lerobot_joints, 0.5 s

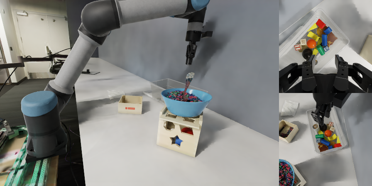R joints -194 -58 44 -75 -90 20, 714 -47 292, -2 0 -100, -57 -82 1, 43. Camera 124 -618 355, 43 85 -32, 90 -44 5
{"j1.pos": -194.5, "j2.pos": -57.5, "j3.pos": 44.1, "j4.pos": -75.2, "j5.pos": -90.2, "j6.pos": 19.9, "grip.pos": 51}

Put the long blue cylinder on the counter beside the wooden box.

{"j1.pos": -194.4, "j2.pos": -57.1, "j3.pos": 66.5, "j4.pos": -97.7, "j5.pos": -90.2, "j6.pos": 19.9, "grip.pos": 51}
